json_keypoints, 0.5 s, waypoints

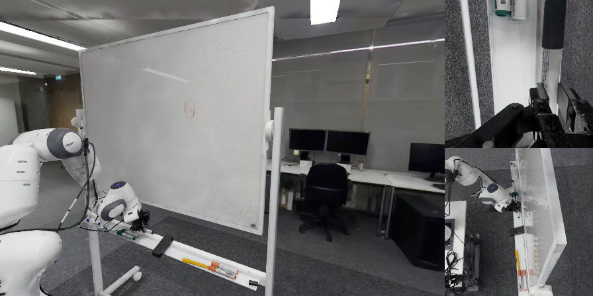R 564 102 73, 43 0 -90, 90 -2 43, 18. Camera -181 -741 711, 89 44 -16, 44 -90 1
{"arm": {"points": [512.6, 101.5, 181.0, 547.5, 101.9, 64.7, 581.4, 101.2, 80.9]}}

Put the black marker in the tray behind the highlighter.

{"arm": {"points": [517.7, -127.3, 195.8, 541.1, -121.1, 77.8, 560.8, -121.3, 83.5]}}
